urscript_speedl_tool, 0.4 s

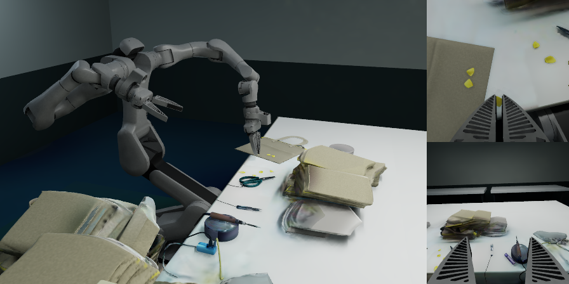R -152 423 1473, 87 38 -31, -35 3 -94, 119. L 223 765 1945, 15 98 -9, -54 0 -84, 11. Camera 808, 0 34 94, 100 0 0

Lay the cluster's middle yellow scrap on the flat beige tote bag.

speedl(in_tool([0.000, 0.000, 0.000, 0.00, 0.00, 0.00]), a=5) # right
rq_move(2) # right
speedl(in_tool([-0.002, -0.093, 0.005, 0.00, 0.00, 0.00]), a=5) # left
rq_move(242) # left
